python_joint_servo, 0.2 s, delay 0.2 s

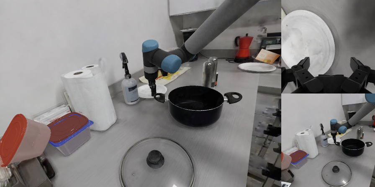R joints -191 -44 85 -148 -101 122, 769 -63 77, 24 -24 -94, -67 66 -34, 85. Camera 318 522 430, 61 -65 -45, -77 -63 -13
arm.servo_j([-3.338, -0.769, 1.486, -2.583, -1.761, 2.131])
arm.gripper.move(0.085)

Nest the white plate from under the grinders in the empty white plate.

arm.servo_j([-3.347, -0.731, 1.491, -2.630, -1.759, 2.122])
arm.gripper.move(0.055)
